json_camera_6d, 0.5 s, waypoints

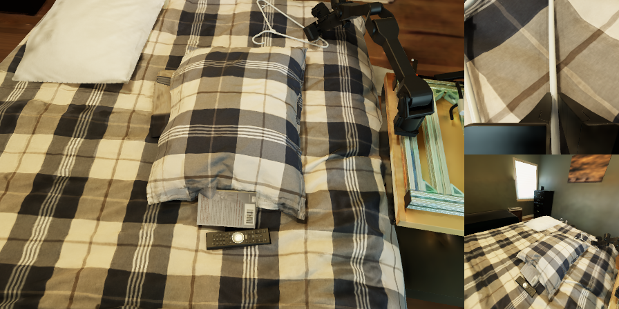R 337 -525 1652, -47 3 88, 74 -53 41, 5. Camera 1084, 0 -60 -80
{"arm": {"position": [0.337, -0.525, 1.652], "rotation": [-0.478, -0.848, -0.230, 0.741, -0.530, 0.413], "gripper": 0.005}}

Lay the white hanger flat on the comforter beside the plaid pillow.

{"arm": {"position": [0.337, -0.523, 1.653], "rotation": [-0.487, -0.842, -0.231, 0.733, -0.538, 0.416], "gripper": 0.030}}
